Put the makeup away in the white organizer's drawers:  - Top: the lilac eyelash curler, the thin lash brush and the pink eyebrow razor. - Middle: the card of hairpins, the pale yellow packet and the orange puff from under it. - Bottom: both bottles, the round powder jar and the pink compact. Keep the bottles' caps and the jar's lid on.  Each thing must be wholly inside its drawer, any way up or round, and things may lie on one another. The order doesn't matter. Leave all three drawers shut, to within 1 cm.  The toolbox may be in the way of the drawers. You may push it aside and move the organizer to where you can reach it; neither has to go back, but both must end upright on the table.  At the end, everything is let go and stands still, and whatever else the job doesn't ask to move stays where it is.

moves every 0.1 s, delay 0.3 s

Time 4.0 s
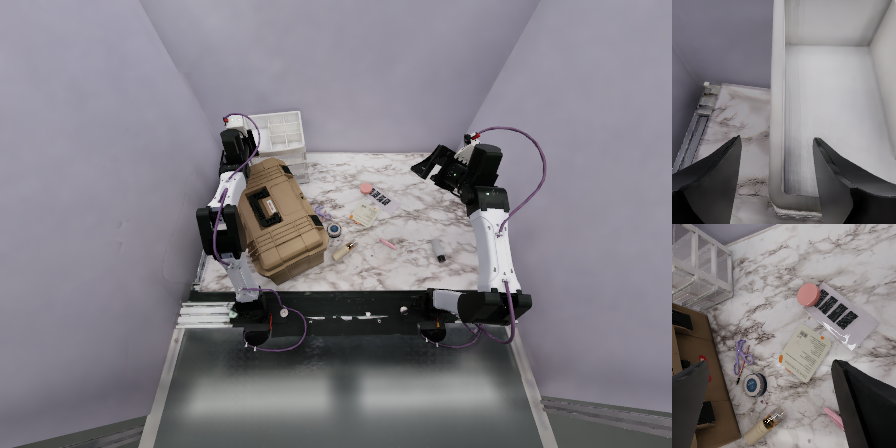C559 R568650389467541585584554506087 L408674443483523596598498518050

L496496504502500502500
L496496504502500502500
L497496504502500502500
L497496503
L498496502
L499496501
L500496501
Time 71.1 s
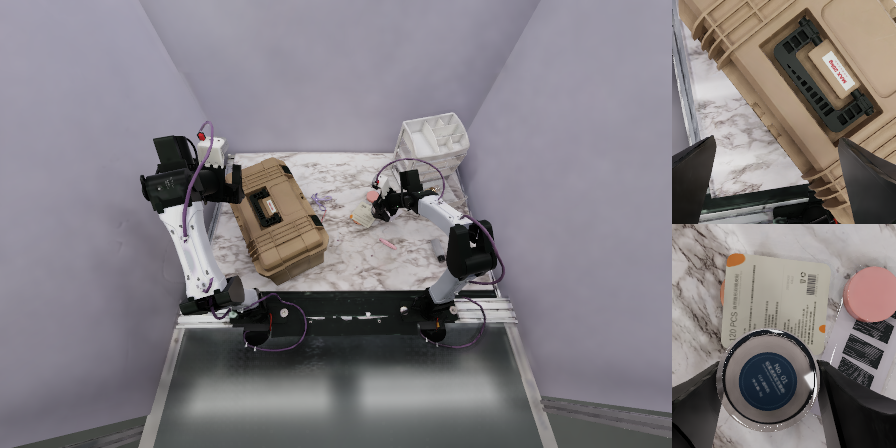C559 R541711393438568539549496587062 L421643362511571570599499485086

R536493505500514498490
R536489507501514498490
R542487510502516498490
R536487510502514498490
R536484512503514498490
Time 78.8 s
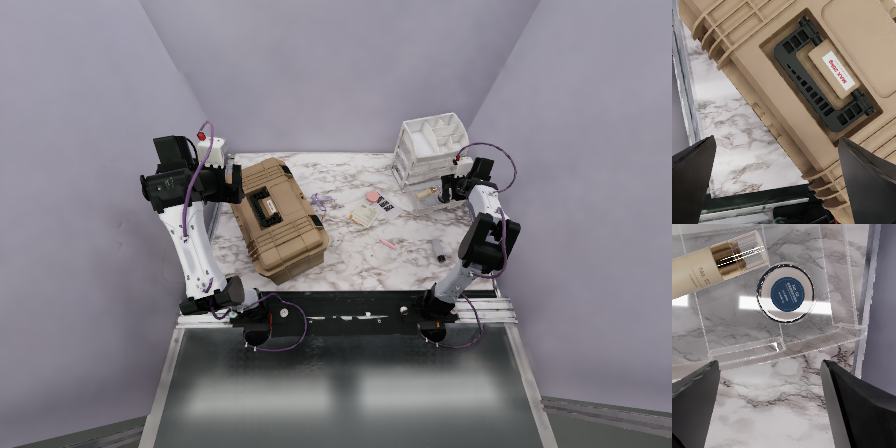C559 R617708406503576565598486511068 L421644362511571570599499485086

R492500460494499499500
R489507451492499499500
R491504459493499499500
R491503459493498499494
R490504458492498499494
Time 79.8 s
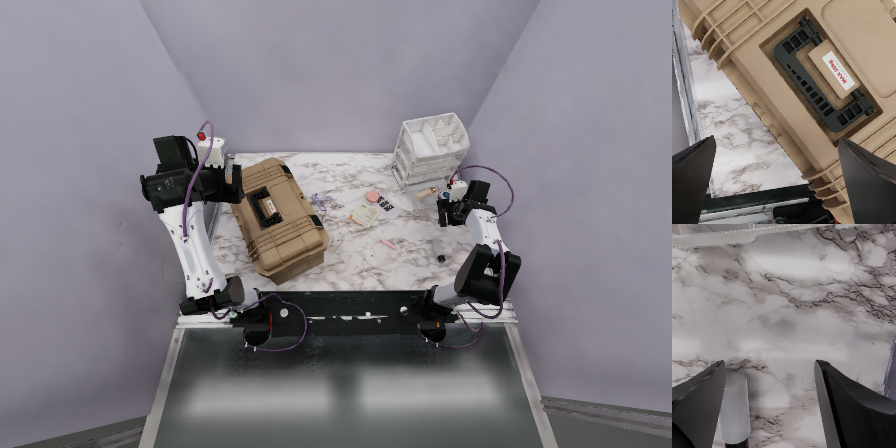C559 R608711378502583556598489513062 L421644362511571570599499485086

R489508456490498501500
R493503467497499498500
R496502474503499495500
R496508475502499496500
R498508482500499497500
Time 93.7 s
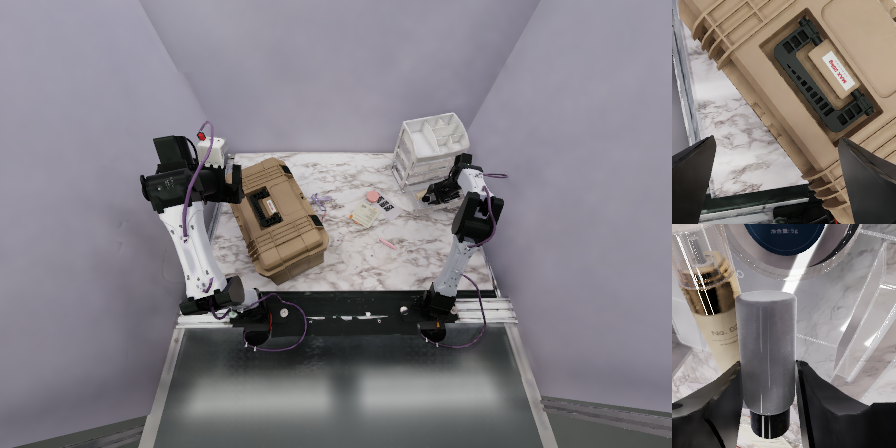C559 R601725414492595529536530412040 L421644362511571570599499485086

hold
R499493496498500501500
R498487493496500501500
R496480485493500502500
R494475479490500503500
R495466478491500502500
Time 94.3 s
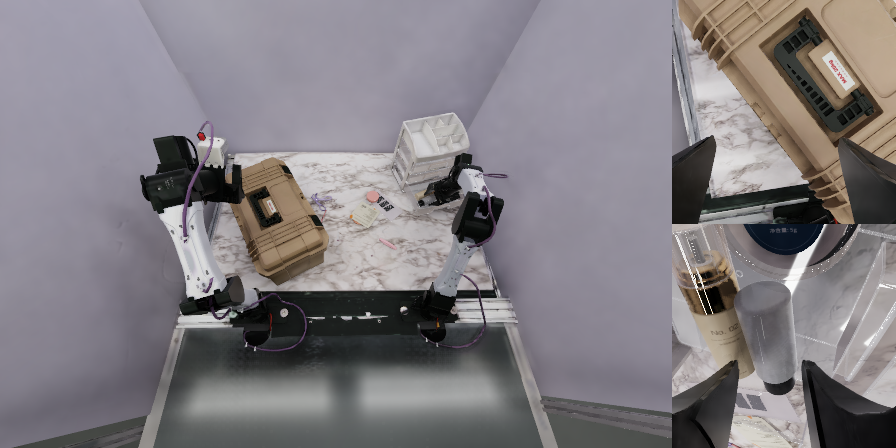C559 R601724413492596528536529411044 L421644362511571570599499485086

R495455480493500501500
R504452500502501496500
R513453516510501491500
R501460513513499485500
R486466504513497481500
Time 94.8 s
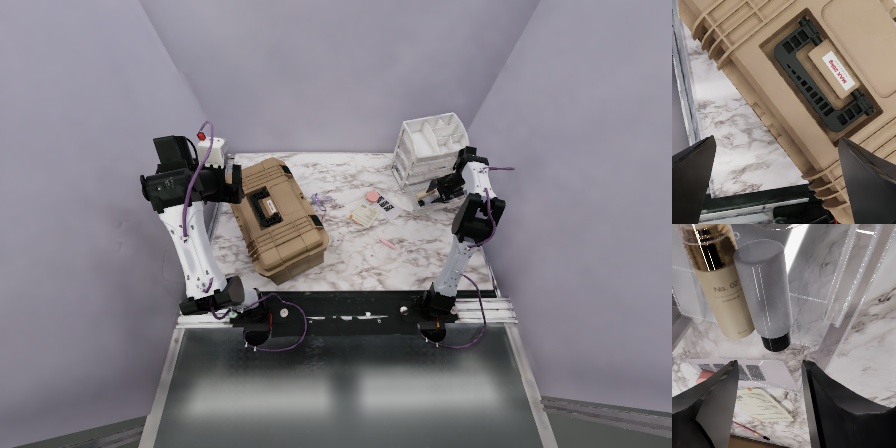C559 R601712410491597523536525410044 L421644362511571570599499485086

R470475490510494481505
R464482483507494483505
R469490481505495484500
R482499486503498487500
R483503486503498487500
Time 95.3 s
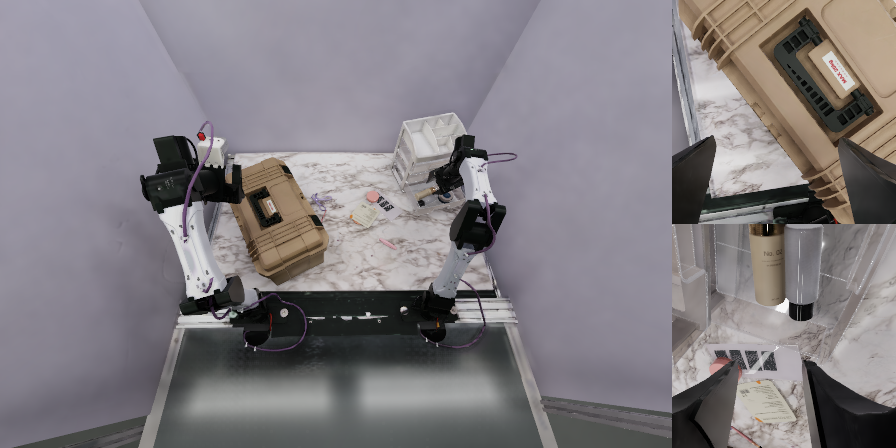C559 R592699410505593536547529417048 L421644362511571570599499485086

R479502487504497486500
R471500484505495485500
R463497491506492484509
R463498498508491483509
R472501504507493484507
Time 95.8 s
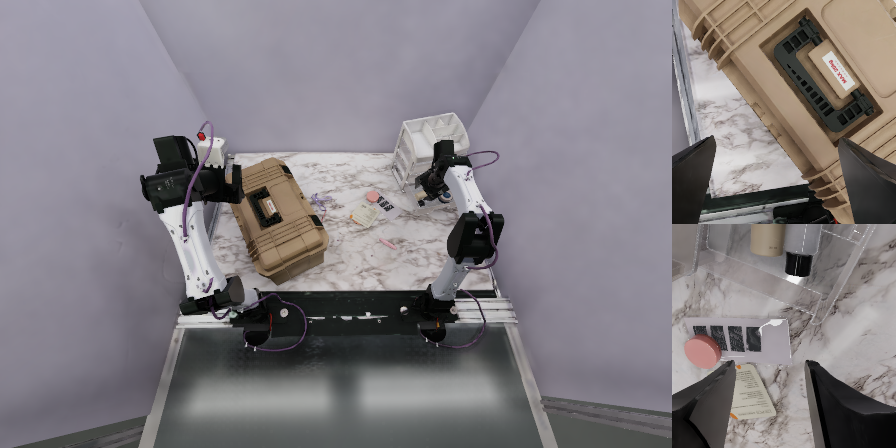C559 R581699402516591539558524422048 L421644362511571570599499485086

R476508512506493484510
R477509521506493484510
R477512527506493484507
R476517534506493484509
R474518539506492484508
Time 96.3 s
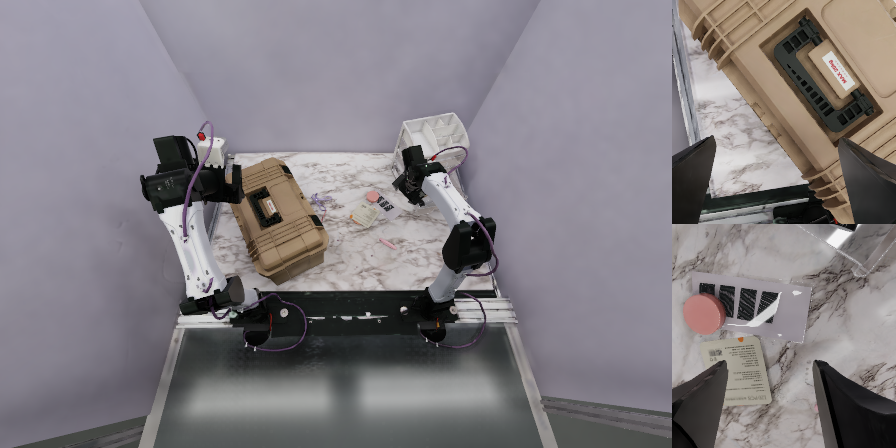C559 R564697401522584549572520434066 L421644362511571570599499485086

R475515542508491484506
R485510535507494487500
R485512533507494489500
R484515534507495489500
R479518539508494489500
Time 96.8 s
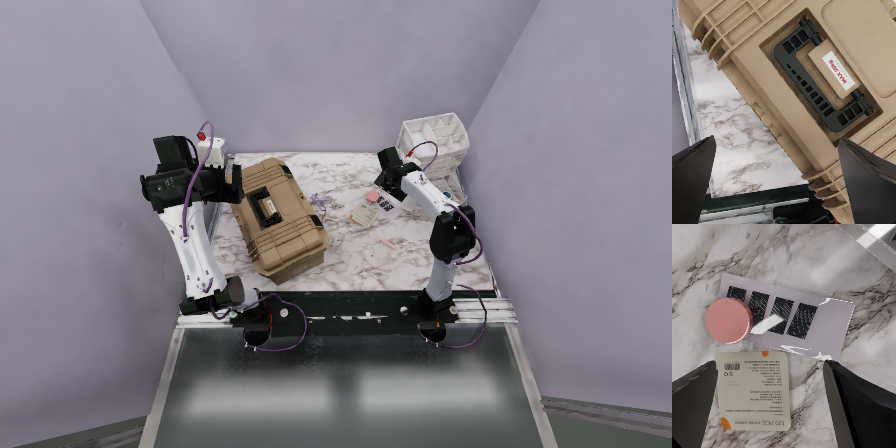C559 R552704411527578556581513443075 L421644362511571570599499485086

R483518533507495490500
R484523527505495491500
R488522523505496493500
R490519523505497494500
R494522517502498494500
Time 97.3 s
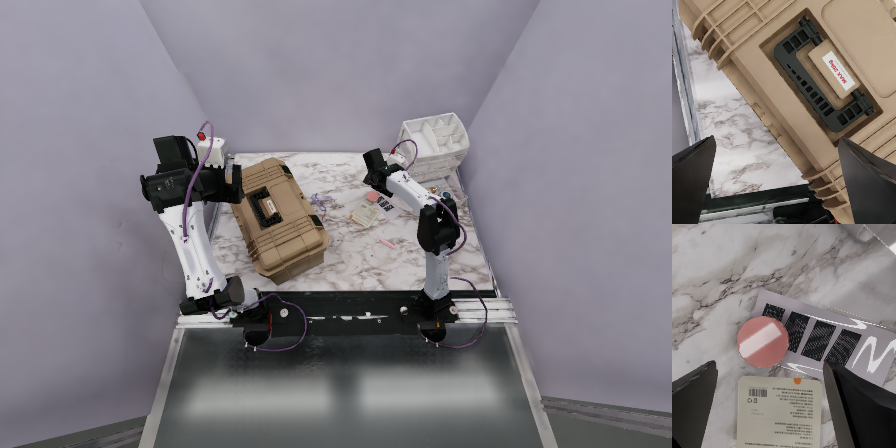C559 R545709419529573562586510449075 L421644362511571570599499485086

R498521511500499494500
R501519507500499494500
R501518505499499494500
R501517504499499494500
R502519503498500494500
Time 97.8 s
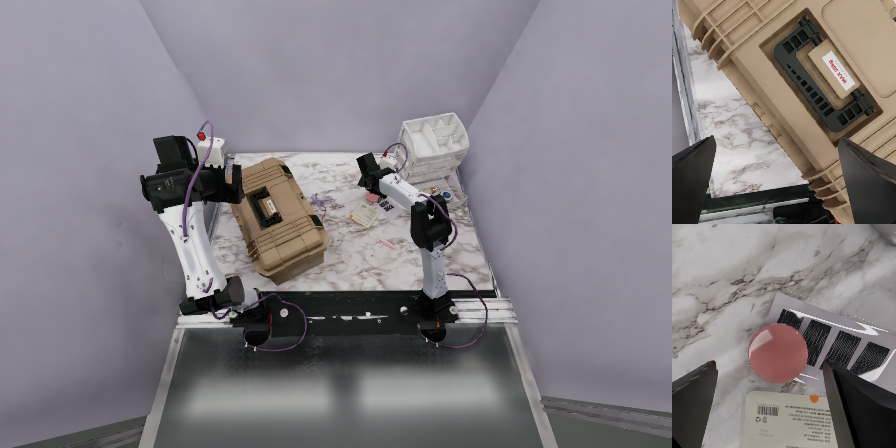C559 R541717423529572563587507452075 L421644362511571570599499485086

R503520502498500494500
R503519502498500494500
R503518502498500494500
R503516502499500495500
R503514502499500495500
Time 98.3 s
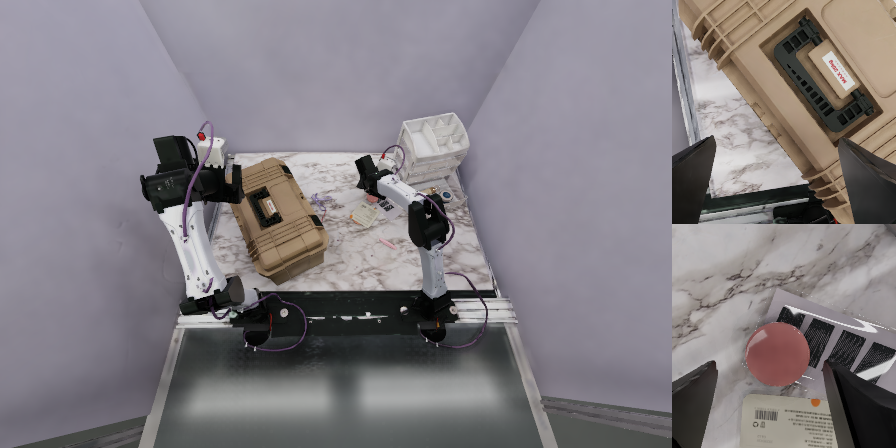C559 R541720423530573562588505452075 L421644362511571570599499485086

R503511502500500495500
R503510502500500495500
R503510503500500495500
R504511502500500495500
R504510502499500496500
R503507501499500497500
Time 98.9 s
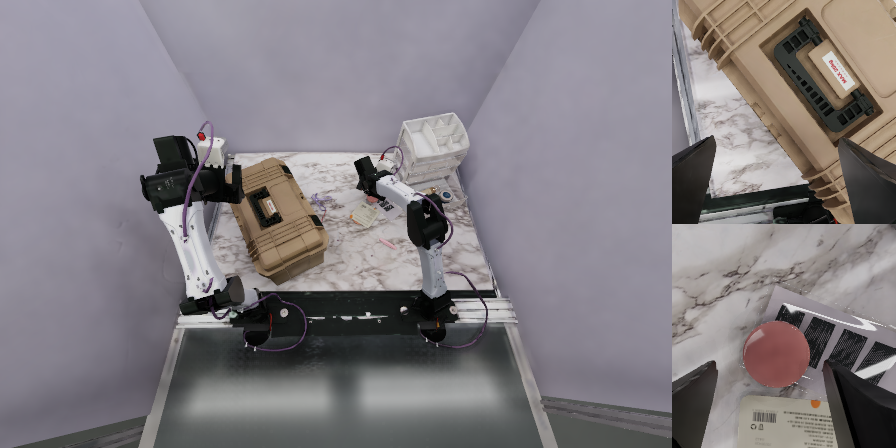C559 R541721422530573562588504452075 L421644362511571570599499485086

R502504500
hold
hold
hold
hold
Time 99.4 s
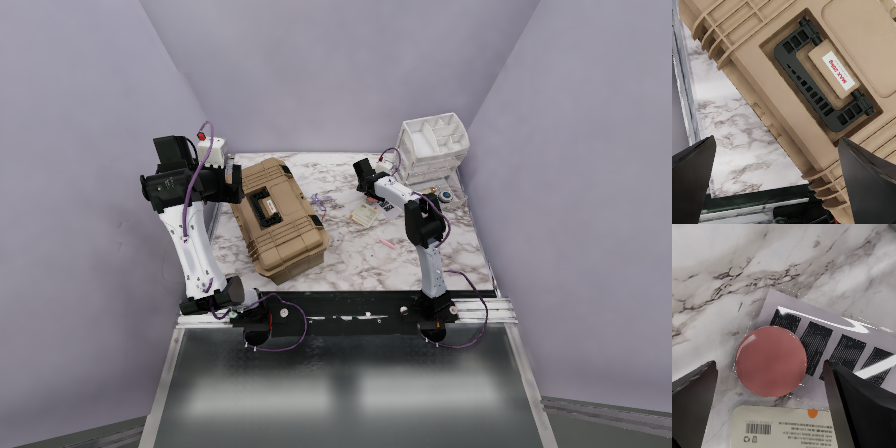C559 R542724423533572561588500452075 L421644362511571570599499485086

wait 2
R497499506503500502500
R494499511506499503500
R496509509505499502505
R499521503502500501505
R502530496498500499500
R504533493496500498500
R504527493496500498500
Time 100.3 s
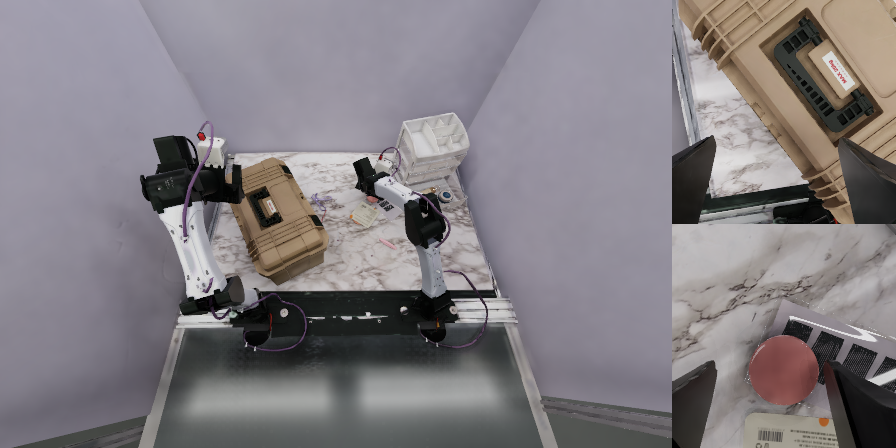C559 R540724426531569565588505453079 L421644362511571570599499485086

R504520493496500499500
R503513495498500499464
R502510495498500499464
R502509495498500499473
R503509495498500499488
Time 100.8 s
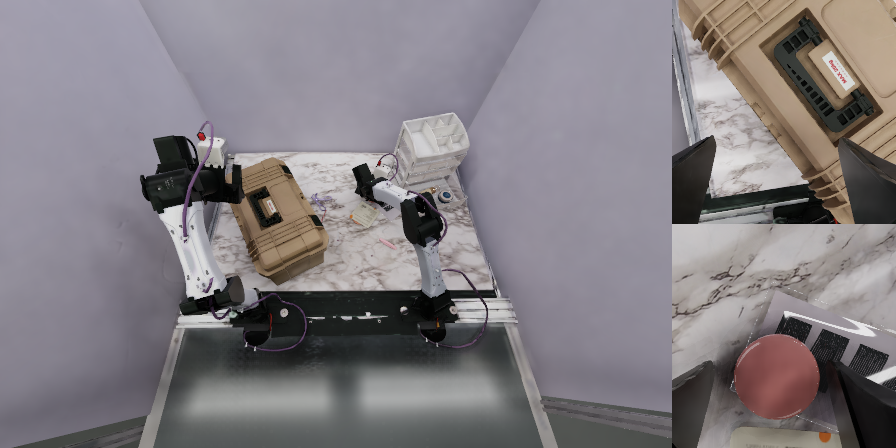C559 R541731424532571563588502453070 L421644362511571570599499485086

R503509495498500499488
R503509495498500499488
R504503491496500499490
R505497488494499498490
R508490480489499497490
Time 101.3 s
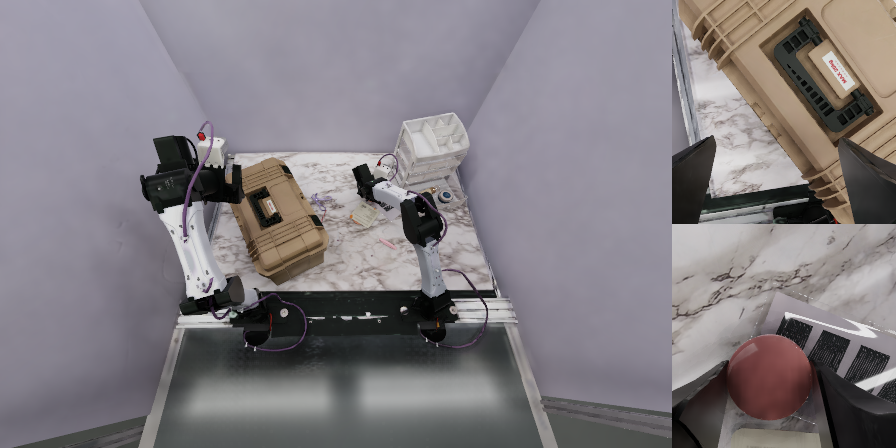C559 R541731425533570564588502453056 L421644362511571570599499485086

R511483472485499495490
R505463484492499498490
R498443499501499503490
R494444506505499505490
R492447510507499506490
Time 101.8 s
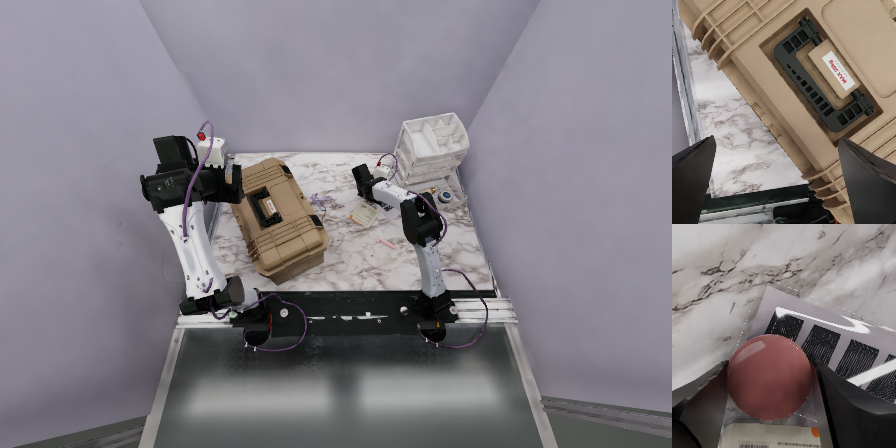C559 R543731421536573559588495453056 L421644362511571570599499485086

R494457507506499505490
R496468503504499504490
R496473502503499504490
R496472502504499504490
R496473503504499504490
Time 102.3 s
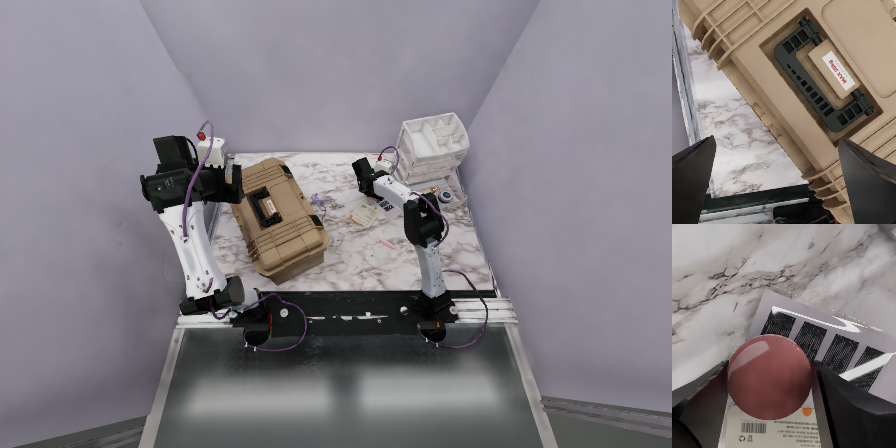C559 R542724422536572559588496452056 L421644362511571570599499485086

R496477504504500504490
R497486504503500502490
R499499501
R501508498
R501510498
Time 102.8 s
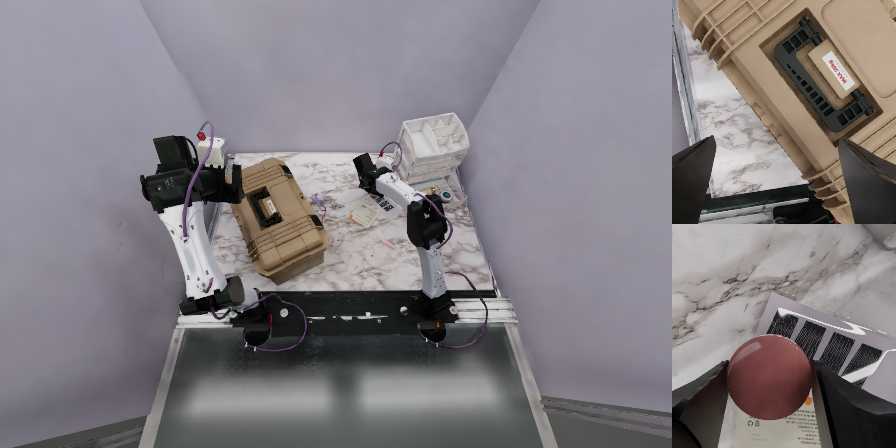C559 R541716423533571562588500453056 L421644362511571570599499485086

R501510498
R501510498
R501509498
R501509498
R501509498
R501509498
R501508499
R500506499
R500505500
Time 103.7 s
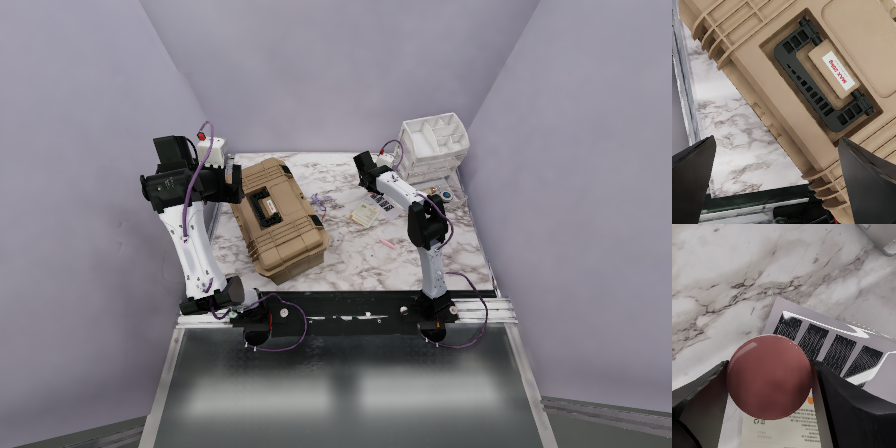C559 R541715423532571563588501453056 L421644362511571570599499485086

R500503500
hold
hold
hold
hold
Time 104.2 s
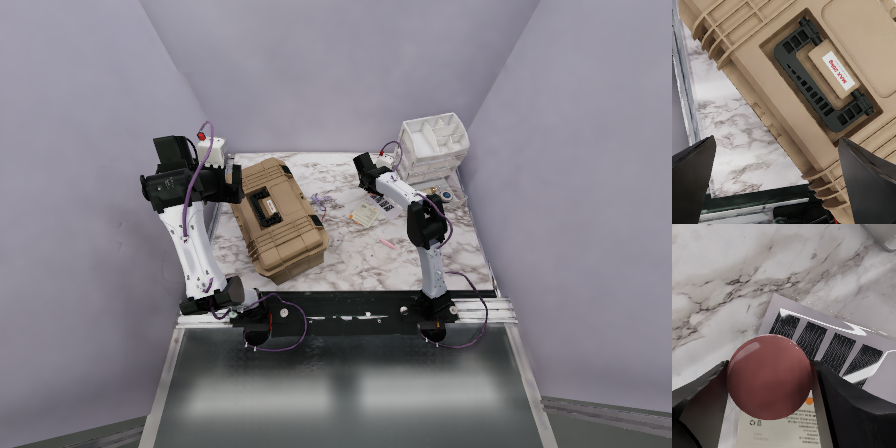C559 R541717423533571562588500453056 L421644362511571570599499485086

R507492496501497501490
R515484491502494501490
R522476483501490500490
R527458484504489502490
R530444489507489503490
R531446489508488504490
R529456488506489503490
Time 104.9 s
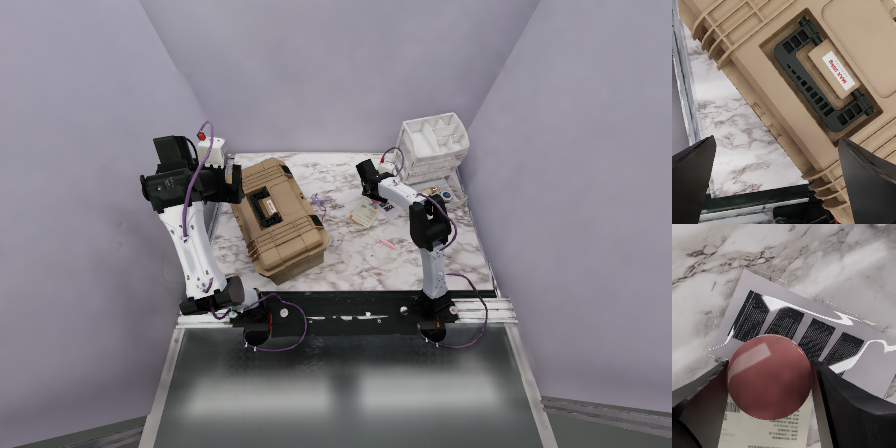C559 R546721416532575558590494458056 L421644362511571570599499485086

R532465489505488502490
R534468493504487502490
R531470497505488502490
R533469504506488502490
R534470508507488502490
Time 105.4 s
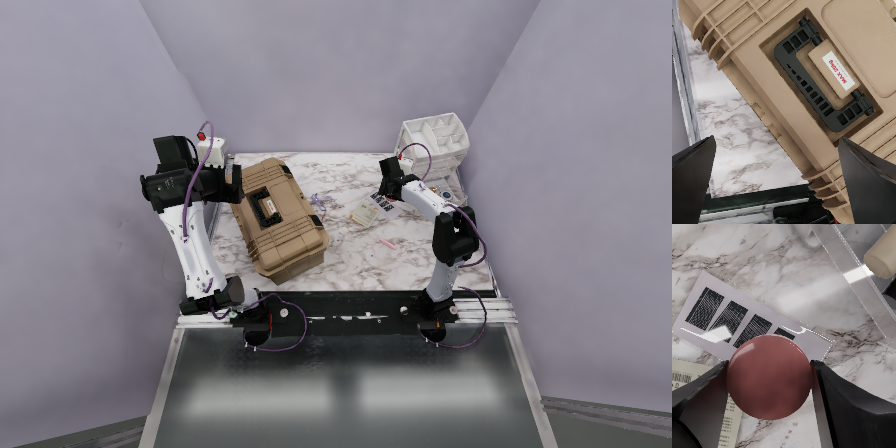C559 R561709409524574562595496468056 L421644362511571570599499485086

R533473510506488501490
R537476511506489501490
R537476513506489501490
R538476515507489501490
R525475513507490501490
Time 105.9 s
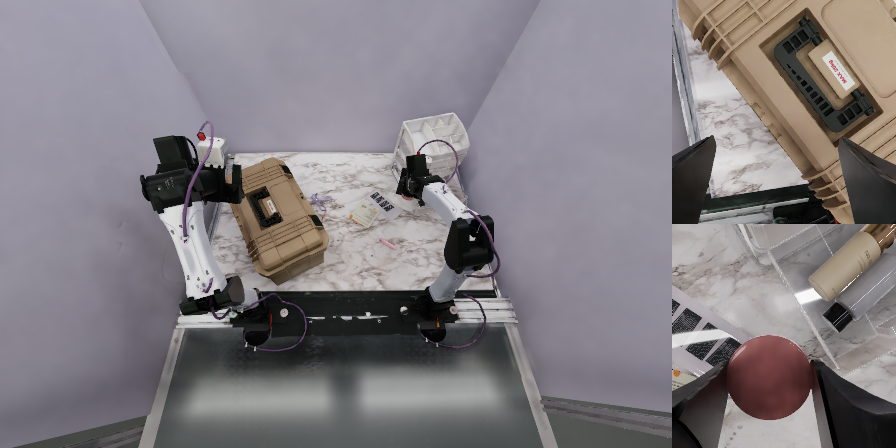C559 R577705410519575564597497475056 L421644362511571570599499485086

R525473516508490501490
R526472519508489501490
R535470523509489501490
R544472525509489501490
R542477525508487500490
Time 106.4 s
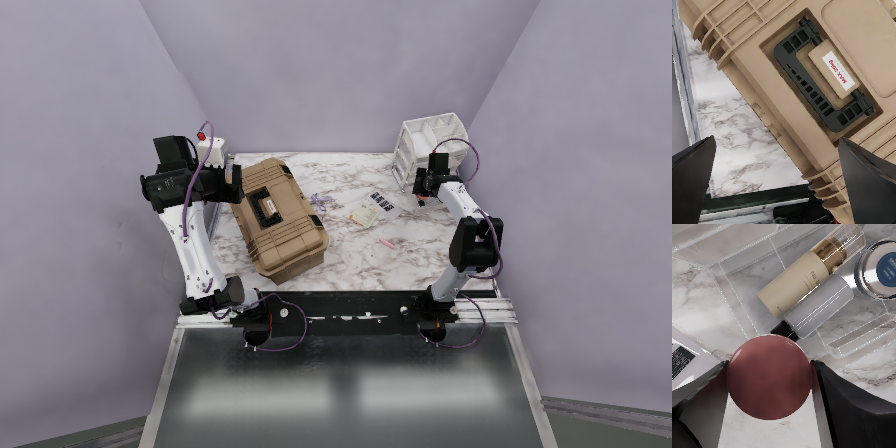C559 R589705410514576563598497481056 L421644362511571570599499485086

R537480525507484500490
R536480525509486499490
R537480524510490498490
R538480523511493498490
R530479523511495498490
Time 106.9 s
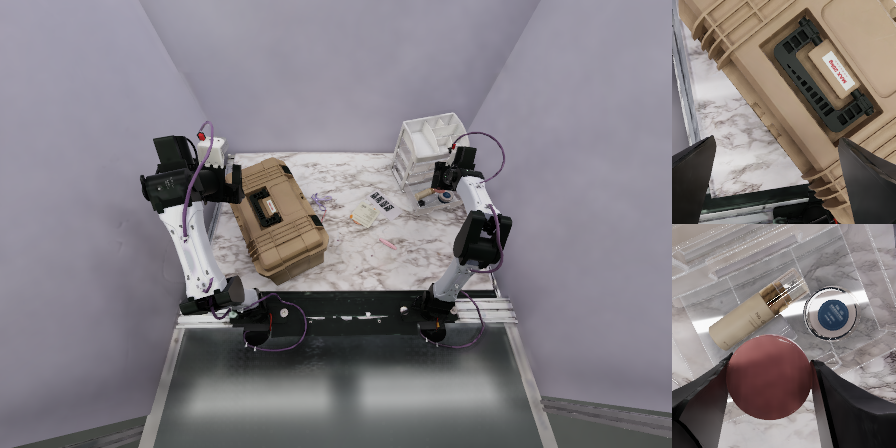C559 R607701417509573567599499488056 L421644362511571570599499485086

R531484526513496497490
R532490527514498496490
R526490525513498497490
R518502521511498497490
R508511517510497498490
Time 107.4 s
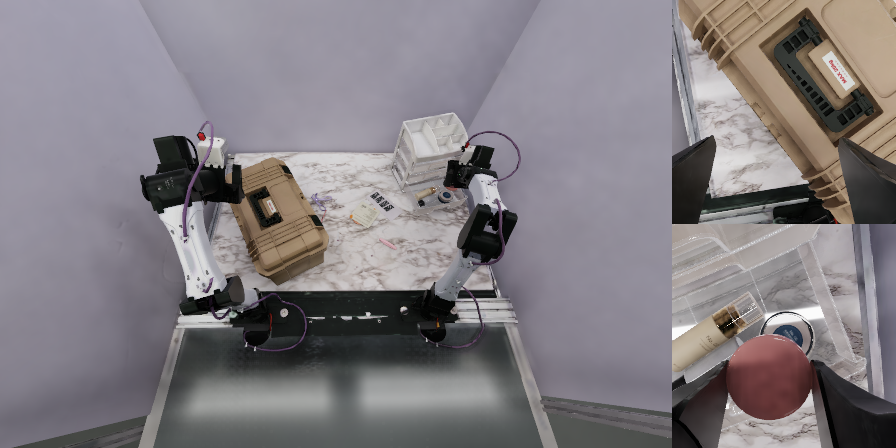C559 R620703421508571570600498490056 L421644362511571570599499485086

R502507515509496498490
R500514510506496500490
R499513509505497500490
R498511507504497500490
R498511506503497501490
